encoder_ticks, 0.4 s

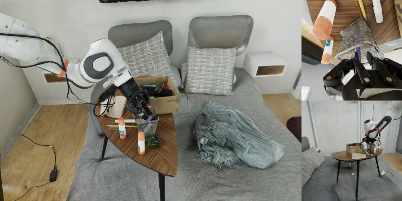R joints 5 32 -11 -94 -38 140 81, 763 -130 103, 33 -49 -81, 84 54 1, 29. Camera 462 -728 652, 38 72 -58, 88 -47 0
2105,2413,1926,982,1616,3646,2971,29

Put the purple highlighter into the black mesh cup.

2111,2381,1933,980,1625,3613,2956,28
